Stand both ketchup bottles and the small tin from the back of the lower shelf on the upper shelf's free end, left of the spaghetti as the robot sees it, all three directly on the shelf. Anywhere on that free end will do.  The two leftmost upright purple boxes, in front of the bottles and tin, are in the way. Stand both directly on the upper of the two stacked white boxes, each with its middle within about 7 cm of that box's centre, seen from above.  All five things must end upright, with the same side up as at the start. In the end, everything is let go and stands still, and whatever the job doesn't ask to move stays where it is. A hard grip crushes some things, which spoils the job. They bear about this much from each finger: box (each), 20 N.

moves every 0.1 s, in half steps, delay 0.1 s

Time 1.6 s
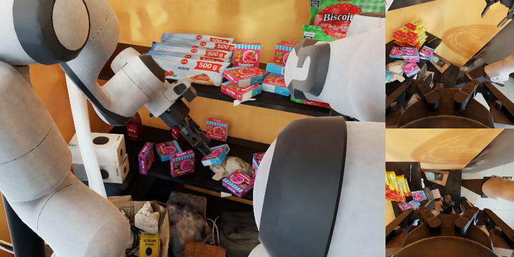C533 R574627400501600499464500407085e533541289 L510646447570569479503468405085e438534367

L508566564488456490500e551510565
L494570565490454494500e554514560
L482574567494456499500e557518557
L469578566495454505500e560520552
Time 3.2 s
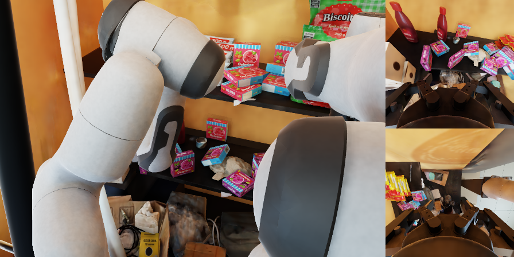C533 R574627400501600499464500407085e533541289 L464689492526574562596489474085e486554394

L448488524513480512500e538526494
L459486519513484512500e533524493
L465486518510486508500e529522494
L474488512508488507500e523516493
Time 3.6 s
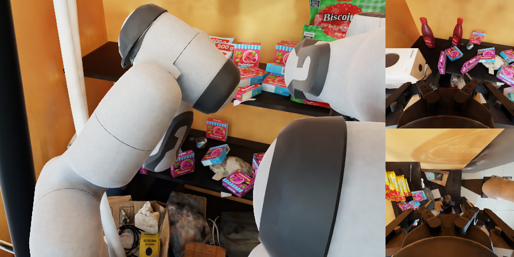C533 R574627400501600499464500407085e533541289 L454686496511570570599497486085e492559393

L482490510505492505500e516512497
L491494506503496503500e510508498
L497498505e506504499
hold
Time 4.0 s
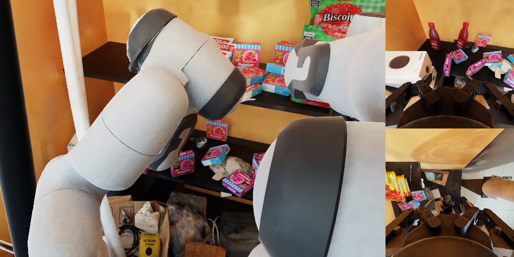C533 R574627400501600499464500407085e533541289 L452684497508569572599500490085e495561393

hold
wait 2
L501516516502498500469
L503532532502498500469
L504548546500498502473
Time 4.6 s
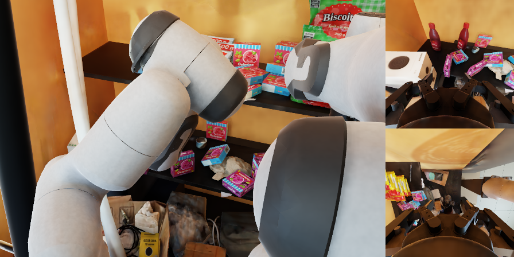C533 R574627400501600499464500407085e533541289 L452686499507568573600500491077e496563394

L502548549500498500481e531568538
L504544548502498500490e526566533
L503544544
L502528528
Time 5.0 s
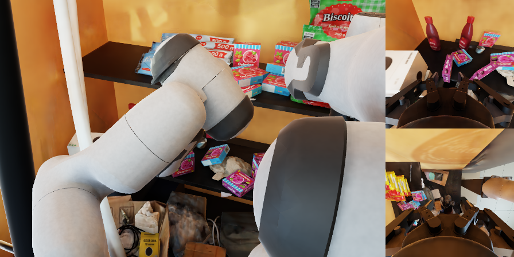C533 R574627400501600499464500407085e533541289 L453696509506568573600500492053e502576401

L500518529
L500518527
L503522522e512538510
L500520518e516538507
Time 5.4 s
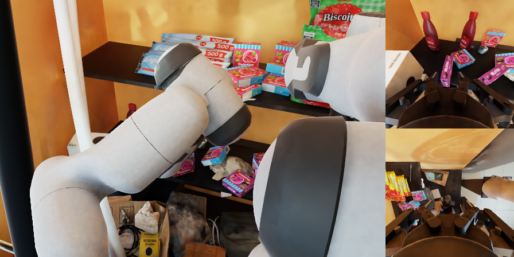C533 R574627400501600499464500407085e533541289 L453702515506568573600500492053e503583406

L503514516
L503508514
L495502507500500500471
L496500501500500500471
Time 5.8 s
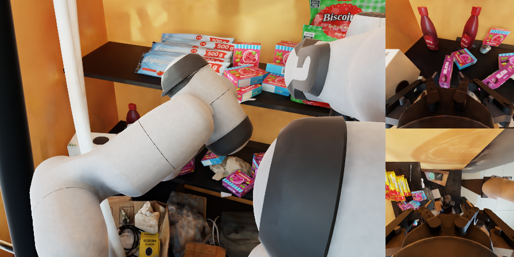C533 R574627400501600499464500407085e533541289 L453704517506568573600500492050e504588407

L502498500500500500474
L502498500500500500483
L500498500500500500491
hold
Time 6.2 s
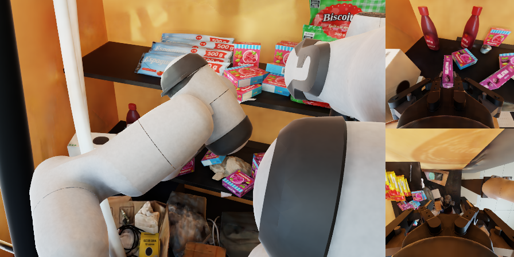C533 R574627400501600499464500407085e533541289 L453704517506568573600500492024e504587407

hold
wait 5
L500480500
L500460500
L500466500e503482485
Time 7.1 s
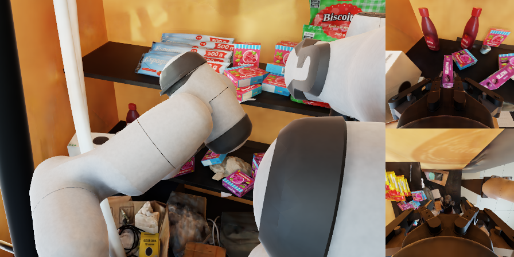C533 R574627400501600499464500407085e533541289 L453701517506568573600500492024e504586407

L502490498e508502490
L503510495
L502506500
hold
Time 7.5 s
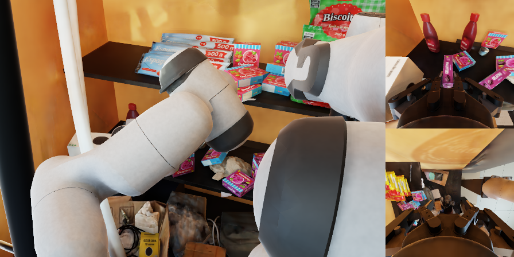C533 R574627400501600499464500407085e533541289 L453699517506568573600500492024e504584405

hold
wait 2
L504492472500496500500
L509484447500492500500
L513472426500494500500
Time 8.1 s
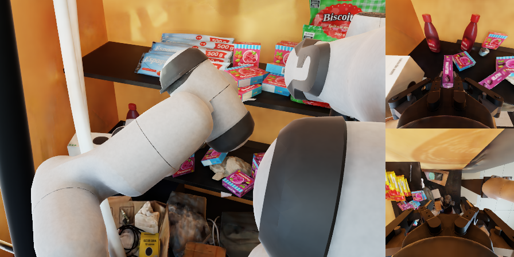C533 R574627400501600499464500407085e533541289 L453698514504568573600500494024e504583403

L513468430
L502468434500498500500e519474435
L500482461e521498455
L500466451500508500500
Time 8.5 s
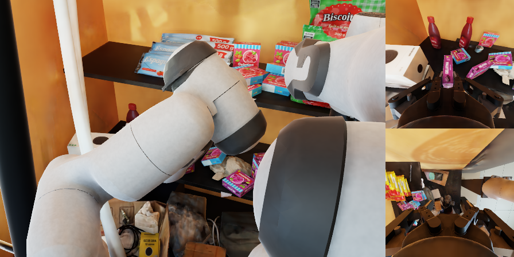C533 R574627400501600499464500407085e533541289 L455692501502568574600500497024e507575391

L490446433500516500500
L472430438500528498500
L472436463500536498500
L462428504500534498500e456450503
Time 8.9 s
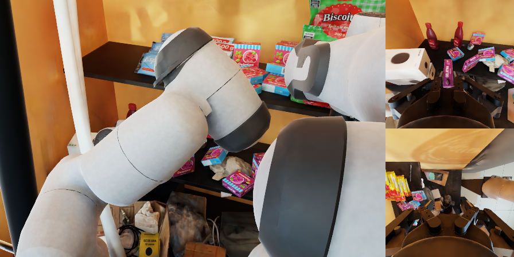C533 R574627400501600499464500407085e533541289 L452680490516568572598500478024e503564381

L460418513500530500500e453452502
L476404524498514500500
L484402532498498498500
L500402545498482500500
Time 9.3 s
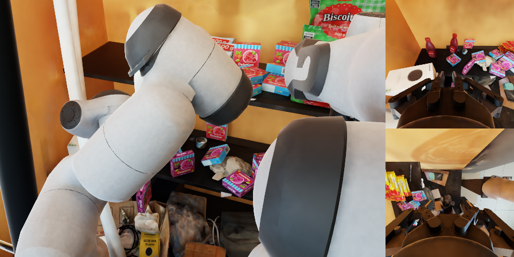C533 R574627400501600499464500407085e533541289 L445664494524567570594500467024e496556381

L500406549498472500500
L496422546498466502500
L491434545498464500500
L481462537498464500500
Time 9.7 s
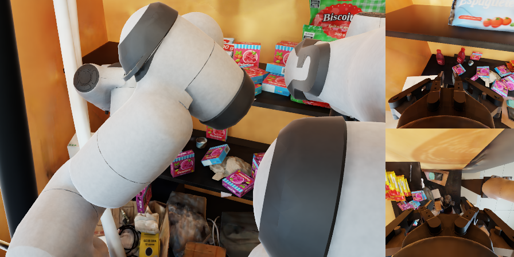C533 R574627400501600499464500407085e533541289 L444644504509567573599500488024e496554374

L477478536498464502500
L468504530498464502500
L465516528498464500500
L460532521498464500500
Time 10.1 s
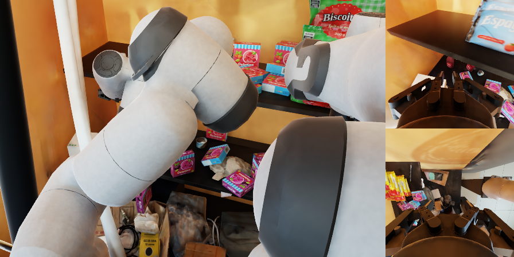C533 R574627400501600499464500407085e533541289 L438642512487568572598499519024e498559380

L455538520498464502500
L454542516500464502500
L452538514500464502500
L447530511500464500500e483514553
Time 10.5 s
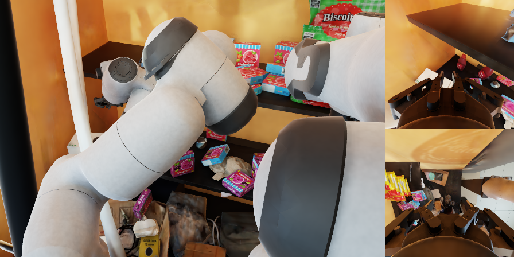C533 R574627400501600499464500407085e533541289 L428650514467567566590500544024e500565390

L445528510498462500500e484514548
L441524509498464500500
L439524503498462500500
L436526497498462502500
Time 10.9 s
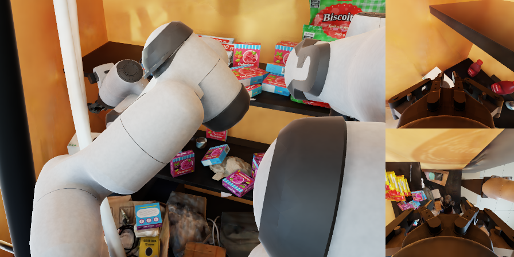C533 R574627400501600499464500407085e533541289 L417654516454568557577499564024e500571398

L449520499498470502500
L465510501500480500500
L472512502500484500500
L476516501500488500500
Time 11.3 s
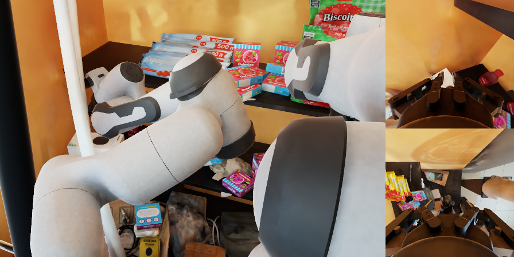C533 R574627400501600499464500407085e533541289 L406658515442568545561500579024e507587402

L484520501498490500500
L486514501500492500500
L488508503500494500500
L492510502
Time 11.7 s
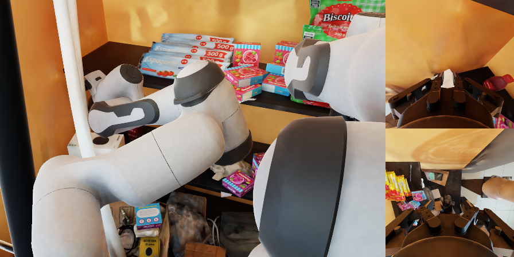C533 R574627400501600499464500407085e533541289 L403662515439568541556500583024e508592404

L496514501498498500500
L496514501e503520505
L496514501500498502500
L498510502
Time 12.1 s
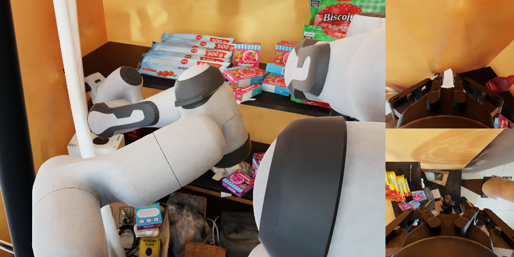C533 R574627400501600499464500407085e533541289 L402664515439568540555500583024e508594405

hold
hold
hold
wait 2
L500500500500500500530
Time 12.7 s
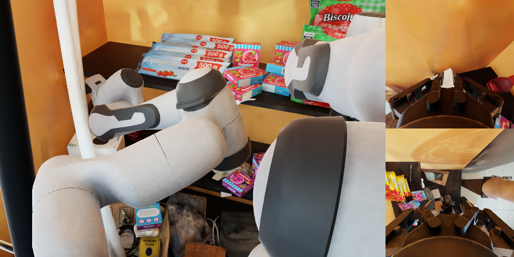C533 R574627400501600499464500407085e533541289 L402665515438568540555500584024e508596406

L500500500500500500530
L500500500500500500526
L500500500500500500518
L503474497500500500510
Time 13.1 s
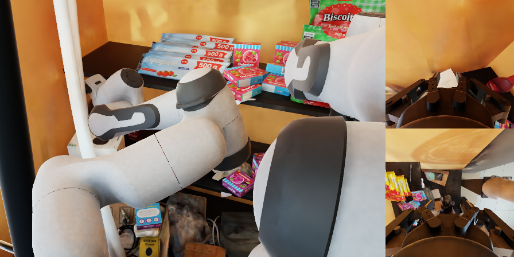C533 R574627400501600499464500407085e533541289 L402665515438568540555500584048e508595405

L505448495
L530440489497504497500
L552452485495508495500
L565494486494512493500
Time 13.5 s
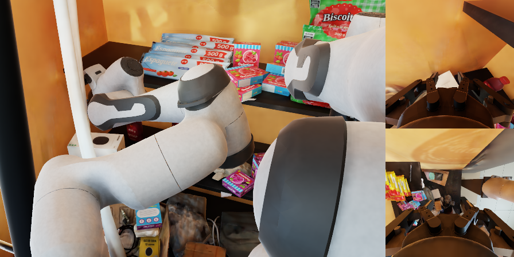C533 R574627400501600499464500407085e533541289 L408654515441569542558500582053e509591400

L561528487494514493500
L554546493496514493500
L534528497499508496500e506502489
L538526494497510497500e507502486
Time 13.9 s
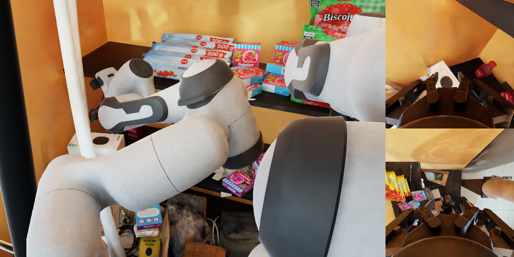C533 R574627400501600499464500407085e533541289 L419661513448573544565500576053e511587395

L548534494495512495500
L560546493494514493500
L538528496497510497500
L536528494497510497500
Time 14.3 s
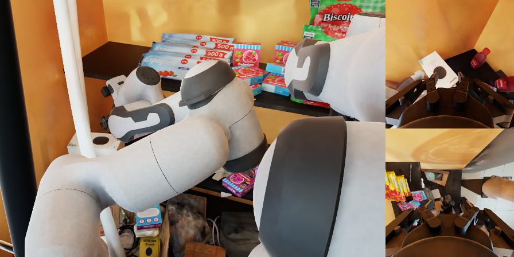C533 R574627400501600499464500407085e533541289 L429668512454576546571500570053e512586392

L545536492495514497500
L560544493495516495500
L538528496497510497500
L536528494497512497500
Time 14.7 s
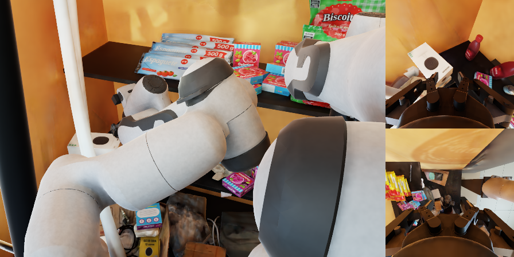C533 R574627400501600499464500407085e533541289 L439675511461579547577501563053e512584391

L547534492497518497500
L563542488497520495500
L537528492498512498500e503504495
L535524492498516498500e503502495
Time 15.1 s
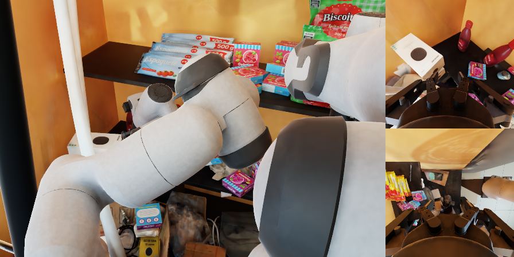C533 R574627400501600499464500407085e533541289 L449682509469581549584500553053e511582390

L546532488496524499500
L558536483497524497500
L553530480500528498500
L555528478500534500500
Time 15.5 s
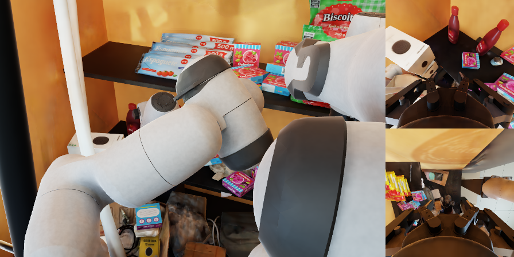C533 R574627400501600499464500407085e533541289 L458688507477583552592501539053e512582389

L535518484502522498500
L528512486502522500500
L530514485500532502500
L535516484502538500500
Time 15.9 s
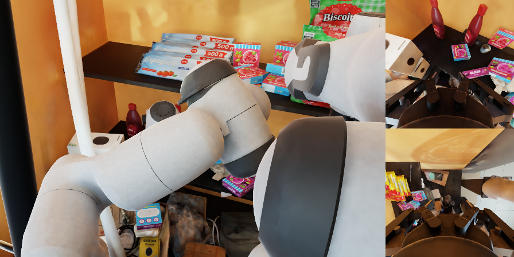C533 R574627400501600499464500407085e533541289 L467692504489583555598501519053e514583385

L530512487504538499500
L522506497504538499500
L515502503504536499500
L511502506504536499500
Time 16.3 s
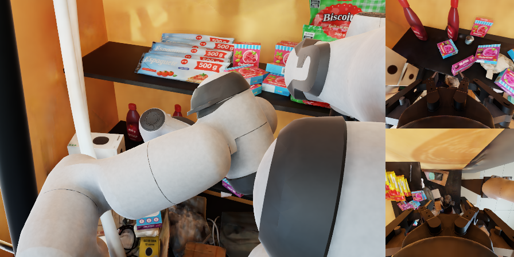C533 R574627400501600499464500407085e533541289 L474694502507582557599501488053e517587381

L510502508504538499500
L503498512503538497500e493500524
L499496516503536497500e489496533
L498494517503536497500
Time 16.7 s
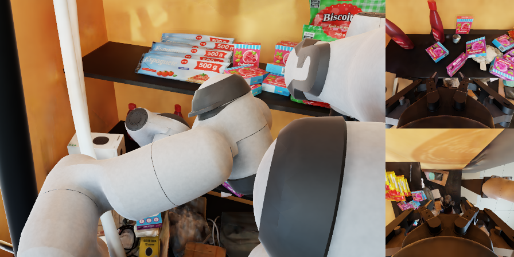C533 R574627400501600499464500407085e533541289 L475694504521580556593501463053e516589383

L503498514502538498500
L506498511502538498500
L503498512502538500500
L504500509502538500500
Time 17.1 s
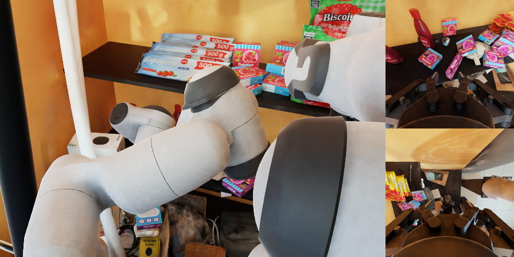C533 R574627400501600499464500407085e533541289 L476693507539579548577500436053e513588392

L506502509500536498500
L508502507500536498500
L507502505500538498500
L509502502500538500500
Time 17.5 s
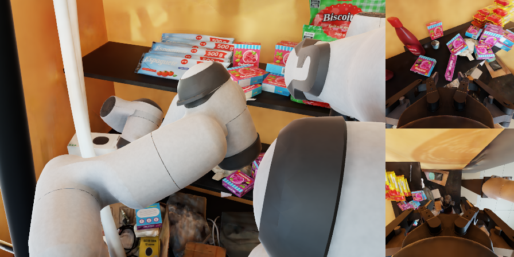C533 R574627400501600499464500407085e533541289 L478693508552578535556500417053e509590400

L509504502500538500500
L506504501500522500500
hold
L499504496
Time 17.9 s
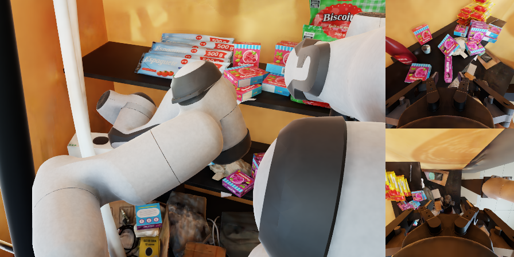C533 R574627400501600499464500407085e533541289 L479694509558577526541500409053e507592406

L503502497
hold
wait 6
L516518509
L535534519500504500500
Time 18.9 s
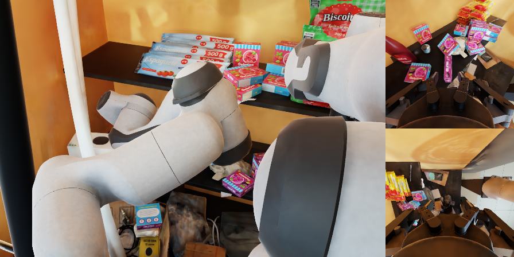C533 R574627400501600499464500407085e533541289 L480694509558577526541500409053e507594405

L542548524
L529544522
L513526514
L514520509
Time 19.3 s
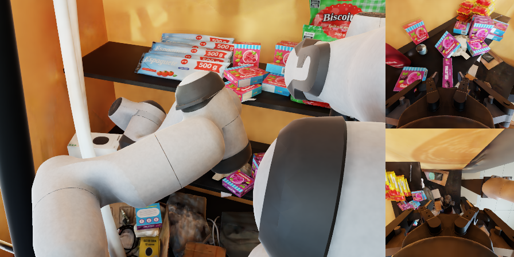C533 R574627400501600499464500407085e533541289 L487703512558578525540500408053e508598406

L516518509
L512518508
L503508505500498500471
L499500504500498500471
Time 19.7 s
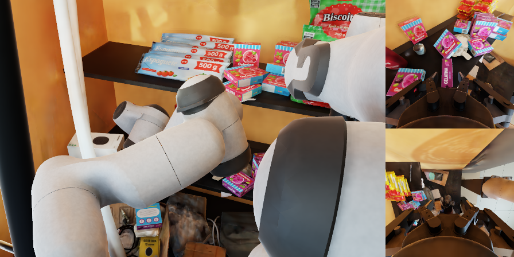C533 R574627400501600499464500407085e533541289 L489706513558578525540500408050e508600407

L501498504500500500474
L500500502500500500483
L500500502500500500491
hold
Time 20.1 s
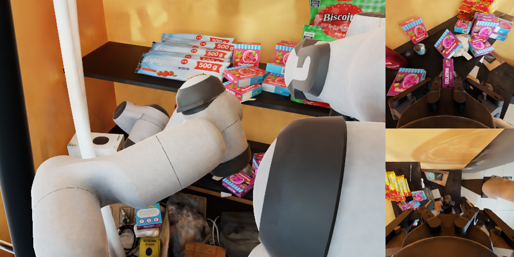C533 R574627400501600499464500407085e533541289 L489706513558578525540500409024e508600407

hold
hold
hold
hold
hold
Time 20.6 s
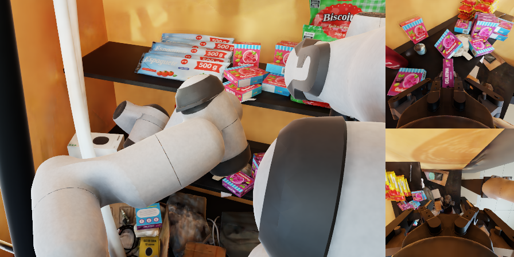C533 R574627400501600499464500407085e533541289 L489706513558578525540500408024e508600407

hold
L500480500
L500460500
L500464498
L501486494
L499506496
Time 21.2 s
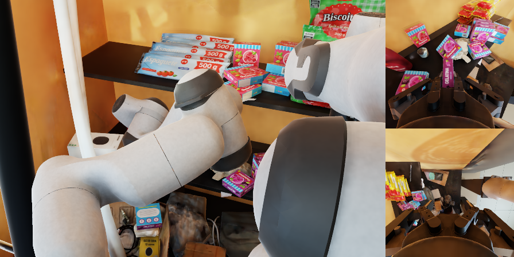C533 R574627400501600499464500407085e533541289 L489700514558578525540500408024e508597406

L500502500
hold
hold
hold
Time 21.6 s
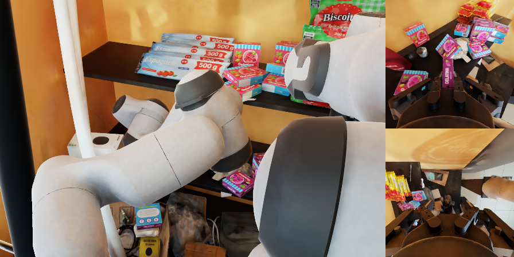C533 R574627400501600499464500407085e533541289 L489701514558578525540500408024e508597406

hold
hold
hold
L479486496500486500500
L460470494500472500500
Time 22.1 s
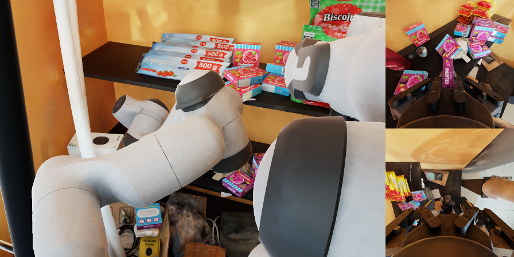C533 R574627400501600499464500407085e533541289 L488700514557578527544499410024e508596405

L448460489502466500500
L454458487500466500500
L449462491500464500500
L449462493500464500500
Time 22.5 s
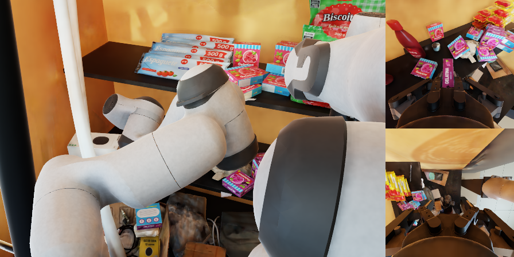C533 R574627400501600499464500407085e533541289 L476692512547578541566500425024e510590400

L449464491500464500500
L449464493500466500500
L452460496500466500500
L453460498500464500500
